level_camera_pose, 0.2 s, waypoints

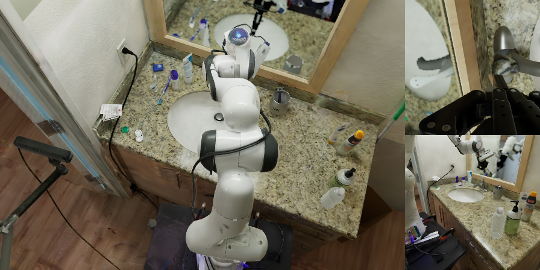R 152 1156 929, 10 92 39, -49 39 -78, 0. Camera 1371, 0 89 45, 100 0 0
R538789482510592539451539422000

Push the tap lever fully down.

R531791488514593535463538415000
